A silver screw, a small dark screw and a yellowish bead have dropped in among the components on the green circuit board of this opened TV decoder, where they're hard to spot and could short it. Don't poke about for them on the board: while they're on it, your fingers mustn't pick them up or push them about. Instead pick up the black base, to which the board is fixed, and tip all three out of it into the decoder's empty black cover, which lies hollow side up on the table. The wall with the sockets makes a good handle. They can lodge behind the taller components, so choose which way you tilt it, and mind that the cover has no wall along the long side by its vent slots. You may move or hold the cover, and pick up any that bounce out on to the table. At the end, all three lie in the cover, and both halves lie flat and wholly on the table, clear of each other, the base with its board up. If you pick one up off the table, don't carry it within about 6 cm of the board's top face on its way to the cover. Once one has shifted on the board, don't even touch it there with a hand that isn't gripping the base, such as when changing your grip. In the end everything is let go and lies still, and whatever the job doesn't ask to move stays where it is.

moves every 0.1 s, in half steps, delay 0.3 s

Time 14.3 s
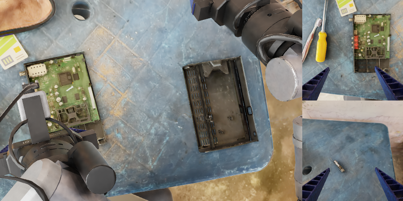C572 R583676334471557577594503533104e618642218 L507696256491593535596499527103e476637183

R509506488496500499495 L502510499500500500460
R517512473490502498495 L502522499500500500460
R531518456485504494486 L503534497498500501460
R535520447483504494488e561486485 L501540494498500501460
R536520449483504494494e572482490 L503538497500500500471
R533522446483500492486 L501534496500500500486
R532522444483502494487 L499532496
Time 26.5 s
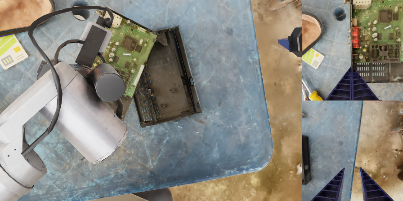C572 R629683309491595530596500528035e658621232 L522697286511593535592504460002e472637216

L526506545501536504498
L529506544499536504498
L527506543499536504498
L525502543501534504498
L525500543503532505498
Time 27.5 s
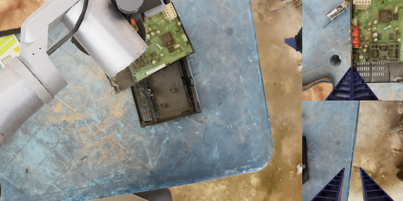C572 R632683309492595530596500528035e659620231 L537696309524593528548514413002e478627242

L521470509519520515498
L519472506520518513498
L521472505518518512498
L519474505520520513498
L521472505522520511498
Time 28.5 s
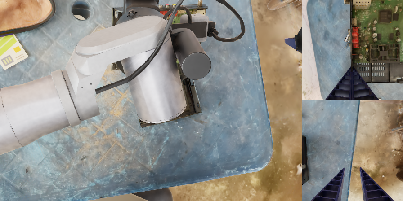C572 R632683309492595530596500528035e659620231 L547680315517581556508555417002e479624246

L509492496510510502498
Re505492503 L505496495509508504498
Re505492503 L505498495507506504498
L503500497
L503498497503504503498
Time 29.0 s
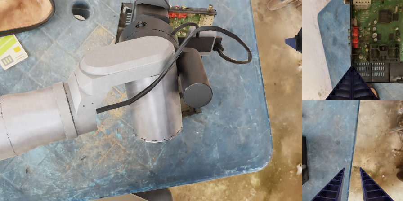C572 R631683309492595530596500528035e659619231 L550676315521575563498564424002e478624245

L505496497507506504498
L505498497506506501498
hold
L497504497
L499504498
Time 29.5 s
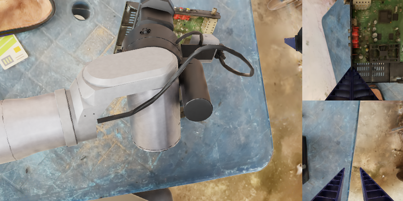C572 R631683309492595530596500528035e659619232 L551675315522572566493569428002e477624245

L499504498
hold
hold
hold
hold
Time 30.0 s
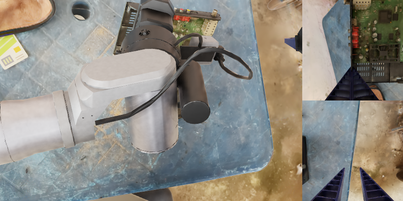C572 R632683309492595530596500528035e660619232 L551675315523572566492569428002e477624244

L503498497504502501498
L508494492510506502498
L520488478518514500498
L528486469525518500498
L529488462527520500498
L530486460527522498498
L527490461527522498498
L525494463530522497498
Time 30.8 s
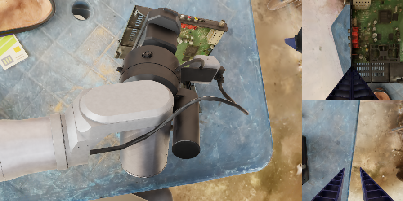C572 R632683309492595530596500528035e660619232 L555672311529560575485580442002e474627240

L521498464528520496498
L516502465528520496498
L517502471530520495498
L513508472528518494498
L509510478528518494498
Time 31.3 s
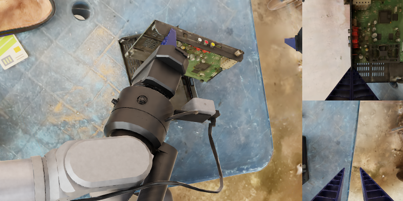C572 R632683309492595530596500528035e660619232 L562668302547536581479593471002e469630231

L508510481528518496498
L502512490516510500498
L500508492517508498498
L502500490528514494498
L498508491532516495498
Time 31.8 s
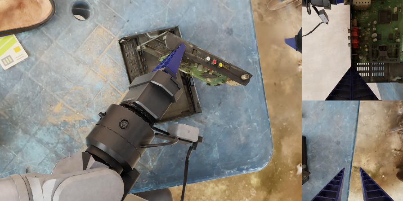C572 R632683309492595530596500528035e660619232 L566668296562511578482598501002e468632225

L497508495534516496498
L498506500521508499498
L496506501516506500498
L499500496524510495498
L496506499519508498498
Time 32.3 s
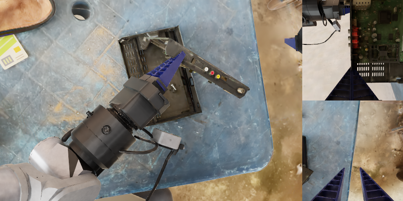C572 R632683309492595530596500528035e660619232 L566668293571489570489596526002e473633228

L496506501513506499498
L498500501513504497498
L500500502509502498498
hold
L500496502
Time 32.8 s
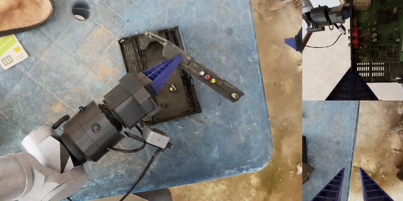C572 R632683309492595530596500528035e660619232 L566669292575477562494591541002e479634231

L500494502
L500496502
hold
hold
hold
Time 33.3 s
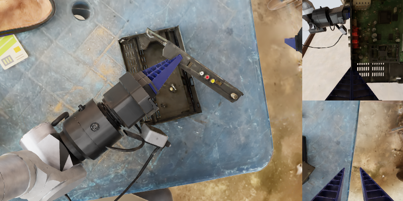C572 R632683309492595530596500528035e660619232 L566670292575476561495590543002e481635231

hold
L496496501494498501498
L491492502489496504498
L485480503481490504498
L479474503474486504498
L475474500469484503498
L473478502469484503498
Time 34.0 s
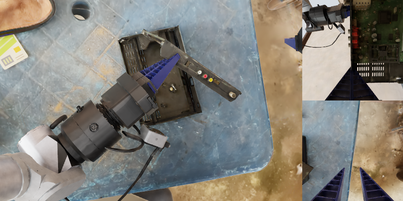C572 R632683309492595530596500528035e660619232 L564669292574481565491592537002e476633230

L471482500469482501498
L469490501469480503498
L469496501469482503498
L469498503469480501498
L469504501469480499498e491500475
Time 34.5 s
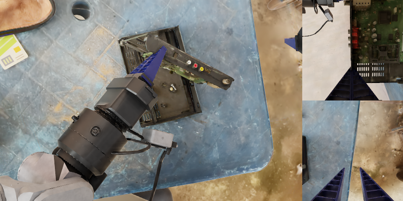C572 R632683309492595530596500528035e660619232 L556666294562506578481598508002e461628223

L471510501472480498498
L467516503471478500498
L469518501471478500498
L471514501472478498498
L472512504472478496498
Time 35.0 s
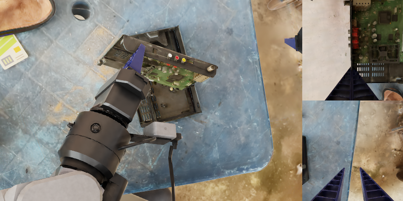C572 R632683309492595530596500528035e660619232 L547669295546531583481595475002e457627217

L473510502475478494498
L471512500475476494498
L471512500475476494498
L473510500475476492498
L471510500475476492498
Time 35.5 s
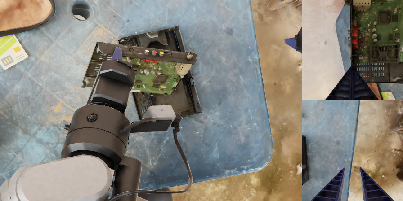C572 R632683309492595530596500528035e660619232 L538675294529553580491584447002e458628219

L472510498476476490498
L474512496478474489498
L475514494480474489498
L474520488478472487498
L472522487478470487498
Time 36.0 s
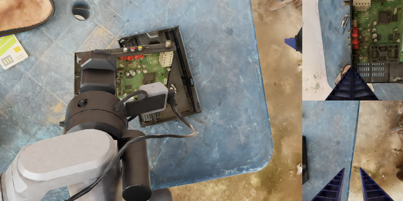C572 R632683309492595530596500528035e660619232 L530680293515571569511568428002e461629221

L474522488480472487498
L475522486480472487498
L473524482480470487498
L475522482483470486498
L479522477485470486498
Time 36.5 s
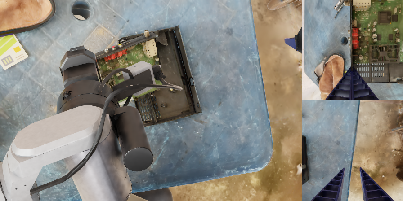C572 R632683309492595530596500528035e660619232 L523686289508582557538550422002e463631220

L479520475487468485498
L483520469487468485498
L483520469489468485498
L486520470490468483498
L486518470490466483498
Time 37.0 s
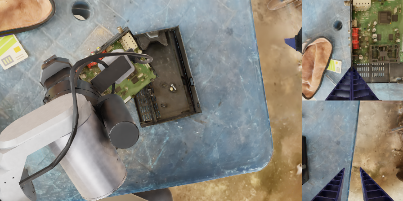C572 R632683309492595530596500528035e660619232 L517691283504589546565532431002e464633215

L486516470491466486498
L487516466493466486498
L491516467495466487498
L493514468496466489498
L493512468498464489498
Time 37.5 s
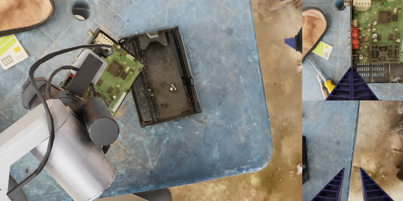C572 R632683309492595530596500528035e660619232 L513696275503592538587517453002e466635206

L494514466498464489498
L494514466498464489498
L493514468498464489498
L493520468500466492498
L495528468499468494498
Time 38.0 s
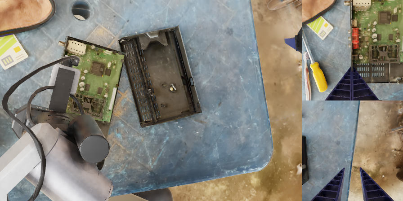C572 R632683309492595530596500528035e660619232 L510700267500593536599507484002e470637194

L499534471499476496498
L499530479499484498498
L500526484499490498498
L501522488500492498498
L500512492
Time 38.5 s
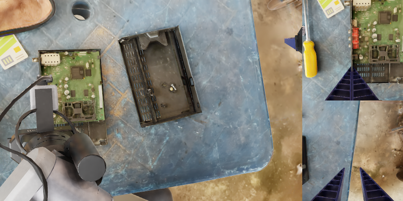C572 R632683309492595530596500528035e660619232 L509706259495593535599501512002e475637184

L501510494
L501512496500498500498
L501514494
L503512495
L501512496500498500498
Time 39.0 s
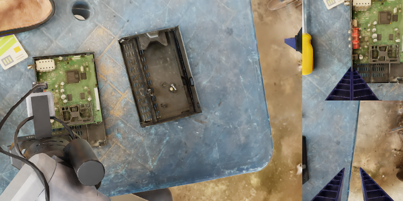C572 R632683309492595530596500528035e660619232 L508710258494593535599500517002e477637182

L501508496
L503506497
L502508499
L500506498
L499504496
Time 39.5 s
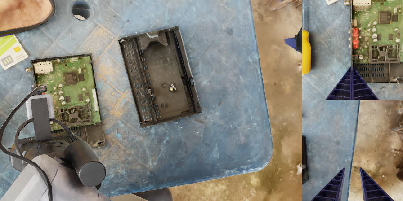C572 R632683309492595530596500528035e660619232 L508712257493593535598501518002e478637181

L499504496
L499504496
L499504496
L499504496
L499502496
L499502496
L499504496500500500520
L499502496500500500520
L500502498500500500514
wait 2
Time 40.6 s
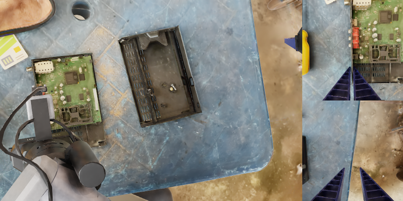C572 R632683309492595530596500528035e660619232 L509713257493593535598500518014e478637181

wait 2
L500480500
L500462500
L490434506500500500509
L480412508500500500509
L480422516502500499510
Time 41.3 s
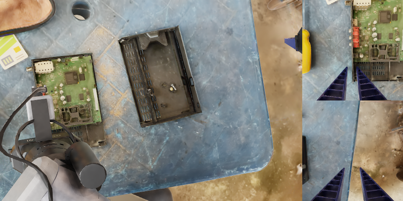C572 R632683309492595530596500528035e660619232 L509711256493593535598500518021e477637181

L484444515502500499506
L489472510
L496490507
hold
hold
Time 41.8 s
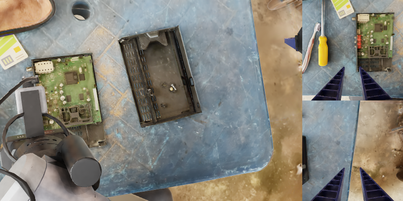C572 R632683309492595530596500528035e660619232 L505695257493594534598500518035e475636183

hold
hold
hold
hold
hold
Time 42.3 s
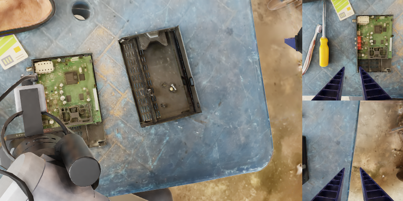C572 R632683309492595530596500528035e660619232 L505694258494594535598500518035e474636183

hold
hold
hold
hold
hold
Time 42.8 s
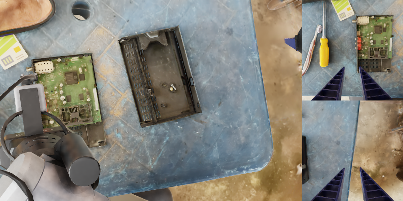C572 R632683309492595530596500528035e660619232 L505694258494594535598500518035e474636183

hold
hold
hold
hold
hold
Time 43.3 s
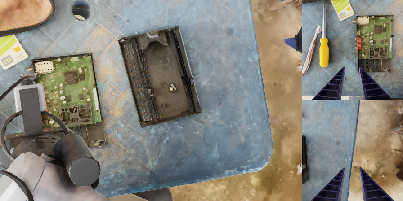C572 R632683309492595530596500528035e660619232 L505694258494594535598500518035e474636183

done
